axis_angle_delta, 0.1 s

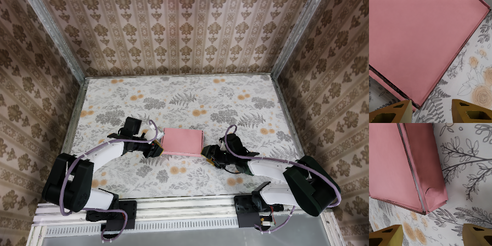R 210 -101 39, 33 66 -68, -32 -60 -74, 45. L 248 108 74, 16 -68 -72, -82 -50 29, 27. Camera -146 25 935, 52 -3 -86, -5 -100 1

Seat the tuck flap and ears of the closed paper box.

right position: 0.0 0.0 0.0; gripper: 4.6
left position: 0.0 -0.8 -0.2; rotation: 0.28 0.81 0.51 15.8; gripper: 1.7
